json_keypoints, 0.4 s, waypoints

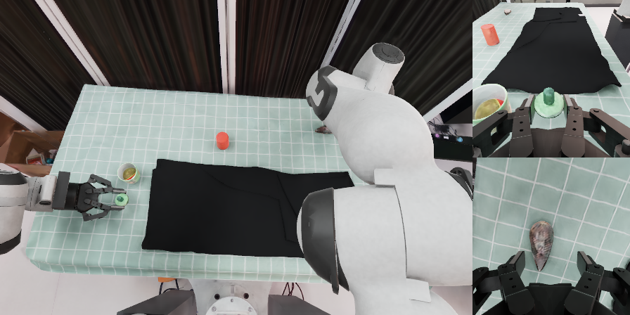R 648 -307 69, 0 -1 -100, -96 -29 0, 66. L 367 350 65, 8 -86 -50, -100 -8 0, 35. Camera 210 3 864, 36 1 -93, 5 -100 1
{"right": {"points": [648.1, -306.6, 188.7, 688.9, -294.8, 68.6, 606.9, -319.9, 68.9]}, "left": {"points": [358.3, 454.1, 125.3, 339.7, 348.1, 65.3, 394.9, 352.8, 65.5]}}

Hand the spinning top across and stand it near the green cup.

{"right": {"points": [671.4, -322.2, 178.3, 712.7, -312.5, 58.2, 629.3, -332.0, 58.4]}, "left": {"points": [356.3, 456.3, 119.7, 352.8, 352.1, 59.4, 372.9, 353.4, 59.4]}}
